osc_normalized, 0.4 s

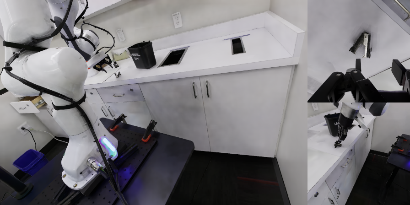R 507 440 86, 45 12 -89, -70 67 -26, 52. Camera -150 -498 356, 62 59 -51, 52 -80 -29

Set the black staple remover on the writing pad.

[0.170, -0.050, -0.012, 0.116, 0.142, -0.133, -0.54]
